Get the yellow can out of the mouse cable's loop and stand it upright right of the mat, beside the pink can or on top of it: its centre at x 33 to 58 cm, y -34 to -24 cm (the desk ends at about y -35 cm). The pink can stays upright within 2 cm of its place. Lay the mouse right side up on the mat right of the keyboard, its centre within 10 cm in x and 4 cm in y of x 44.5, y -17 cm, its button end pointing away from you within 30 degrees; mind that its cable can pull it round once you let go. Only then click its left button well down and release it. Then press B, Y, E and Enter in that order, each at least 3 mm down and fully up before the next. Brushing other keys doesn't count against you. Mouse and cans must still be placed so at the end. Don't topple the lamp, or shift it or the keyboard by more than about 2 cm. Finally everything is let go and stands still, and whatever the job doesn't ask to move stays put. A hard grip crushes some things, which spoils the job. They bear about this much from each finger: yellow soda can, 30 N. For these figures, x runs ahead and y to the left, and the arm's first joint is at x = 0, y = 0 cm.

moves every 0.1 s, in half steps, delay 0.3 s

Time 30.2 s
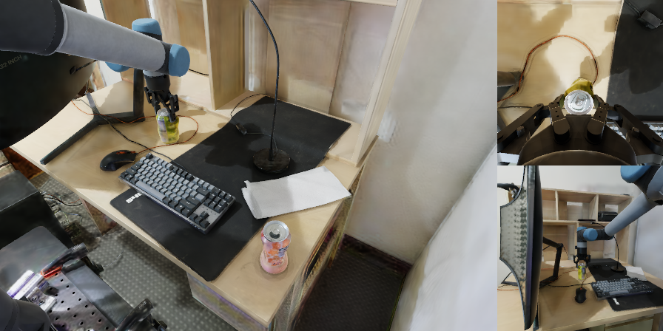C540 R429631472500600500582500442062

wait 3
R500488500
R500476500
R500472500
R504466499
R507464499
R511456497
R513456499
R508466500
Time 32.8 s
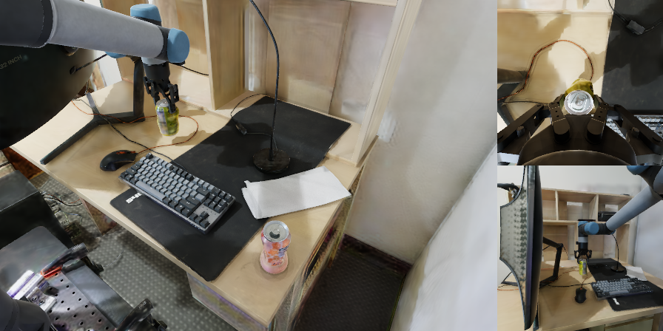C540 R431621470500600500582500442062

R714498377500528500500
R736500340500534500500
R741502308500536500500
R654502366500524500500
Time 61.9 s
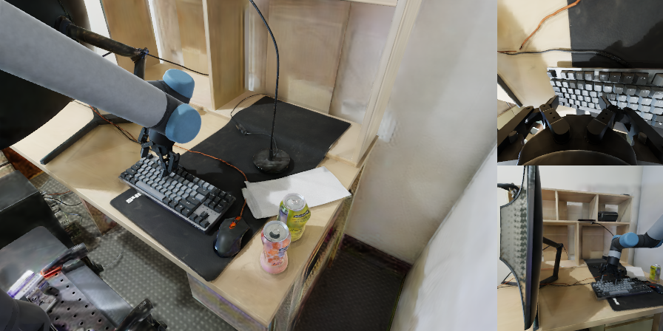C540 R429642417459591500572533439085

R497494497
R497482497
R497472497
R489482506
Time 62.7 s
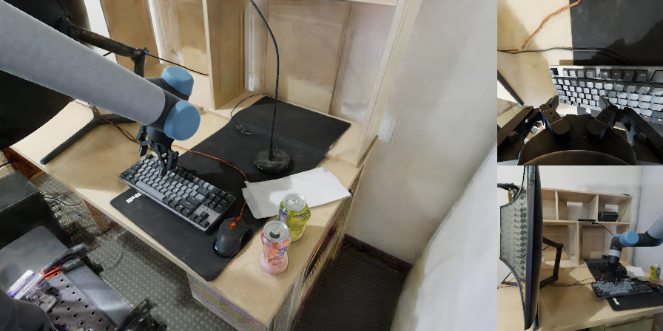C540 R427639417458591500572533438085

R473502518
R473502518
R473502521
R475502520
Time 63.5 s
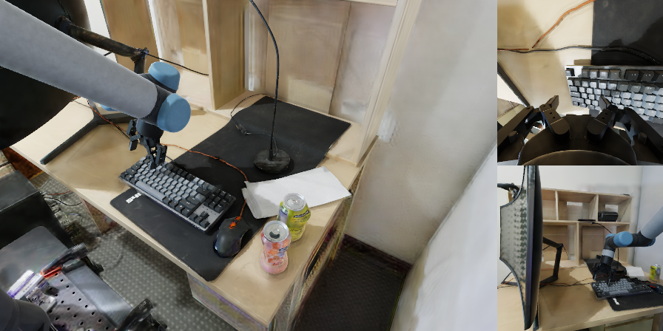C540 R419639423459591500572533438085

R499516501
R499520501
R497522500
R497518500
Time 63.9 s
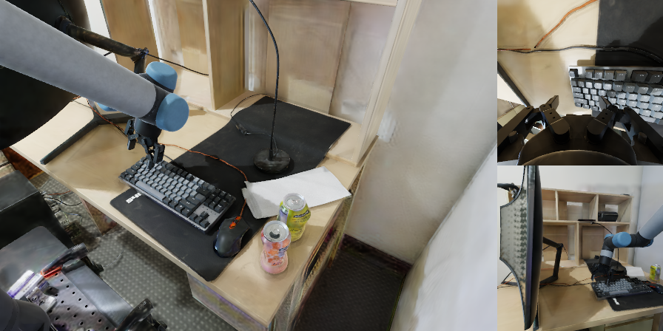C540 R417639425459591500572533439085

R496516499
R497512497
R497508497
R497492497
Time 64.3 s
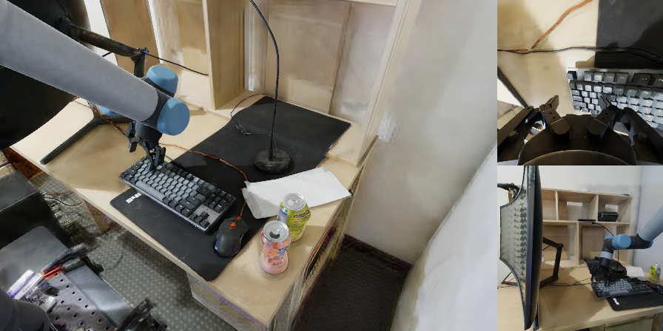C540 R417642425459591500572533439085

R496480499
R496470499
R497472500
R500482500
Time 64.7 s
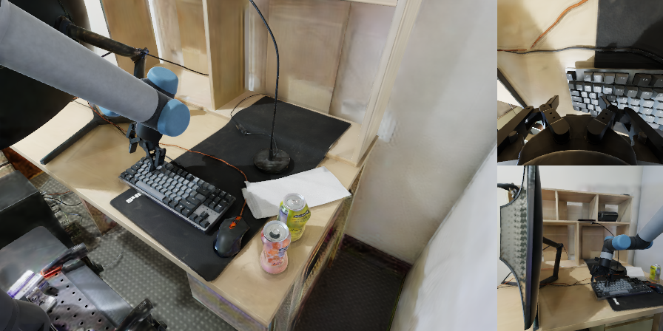C540 R417641425459591500572533438085

R499492501
hold
hold
R525500486
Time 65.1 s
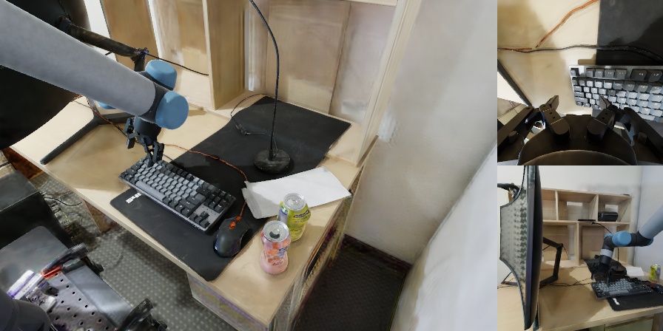C540 R417638425458591500572533438085

R588502446
R654506391
R685506346
R666506337
R610502376
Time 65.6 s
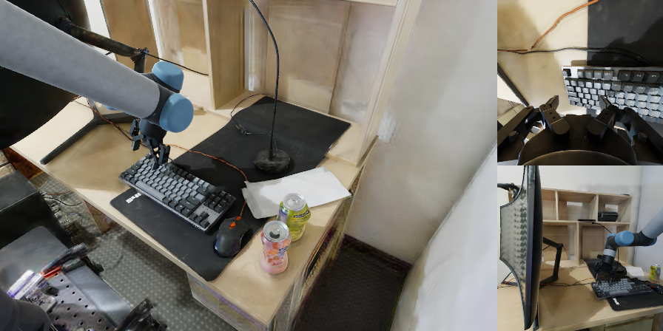C540 R426638419459591500572533438085

R550502436
R510500482
hold
hold
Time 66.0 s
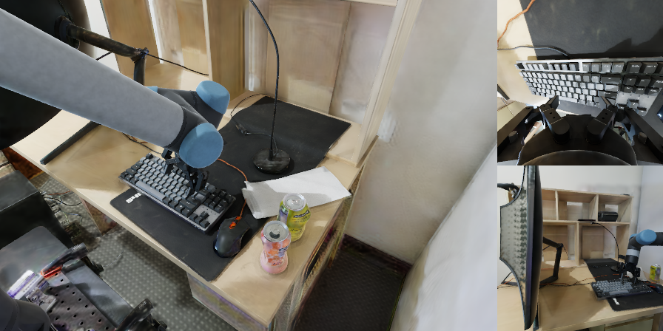C540 R453639394459591500572533438085

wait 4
R499512499
R499524499
R499528499
R500522500
R500516500
R500510500
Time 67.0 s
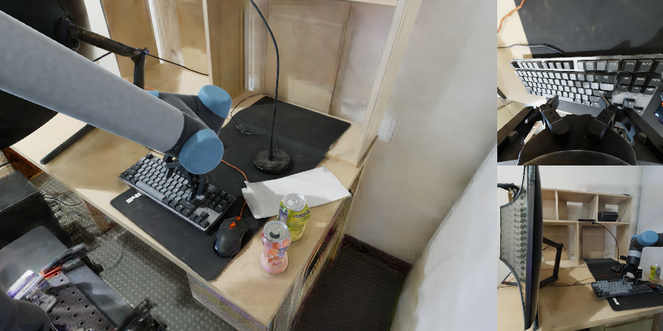C540 R452642394459591500572533438085

R500506500
R500492500
R500480500
R500470500
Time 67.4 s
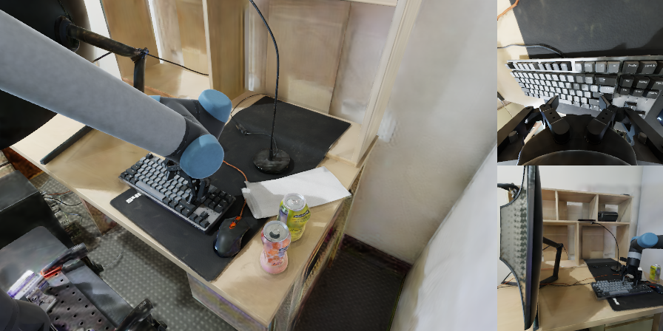C540 R452643394459591500572533438085

R501468501
R503466503
R503474503
R503474503
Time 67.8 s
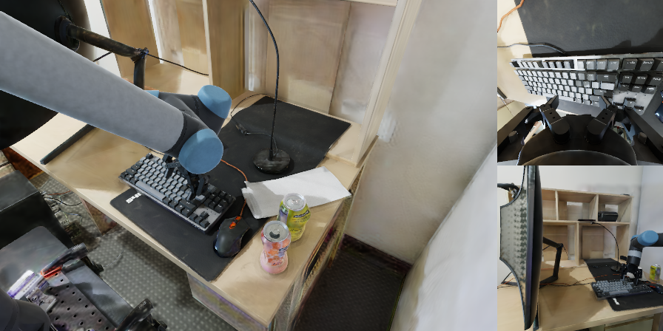C540 R452639393458591500572533438085

R504472501
R504464501
R504464501
R503464503
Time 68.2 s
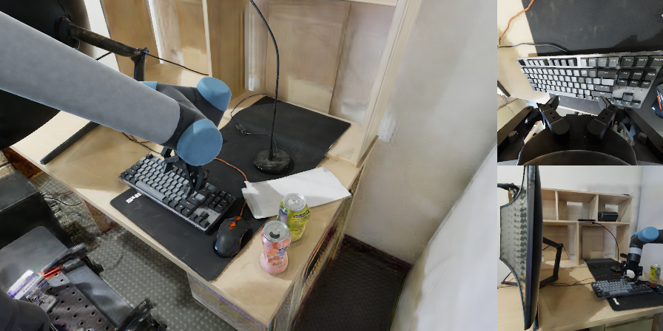C540 R452635393458591500572533438085

R504474504
R504486501
R504496501
R504496501
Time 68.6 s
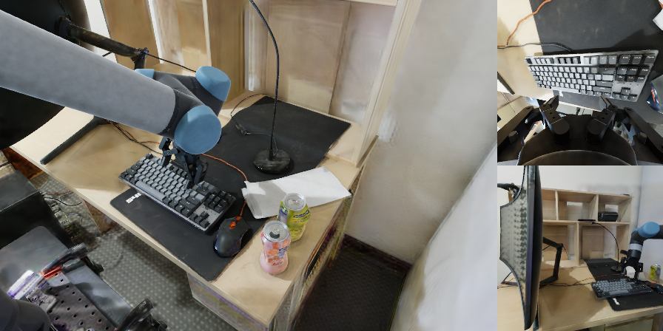C540 R452629393458591500572533438085

R503498503
R503498503
hold
hold
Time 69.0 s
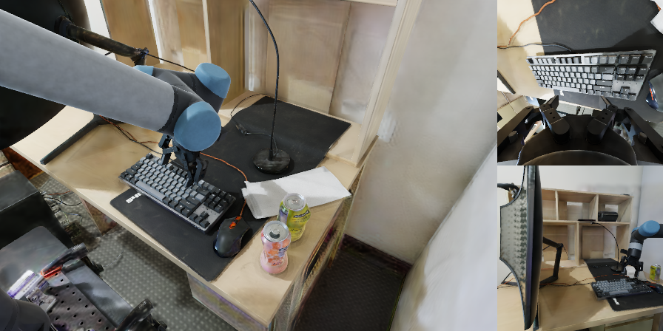C540 R452628394458591500572533438085

hold
hold
hold
hold
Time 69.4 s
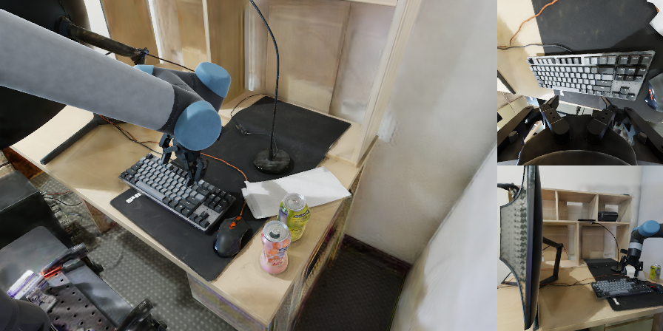C540 R452628394458591500572533438085

hold
hold
hold
hold
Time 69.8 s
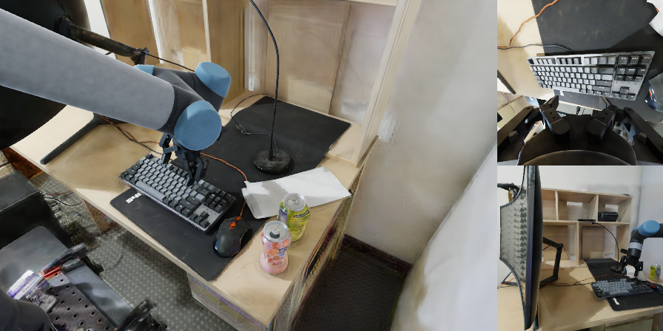C540 R452628394459591500572533438085

hold
hold
hold
hold
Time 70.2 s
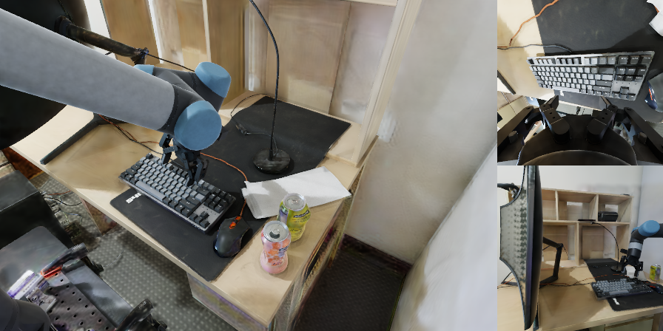C540 R452628394459591500572533438085

done
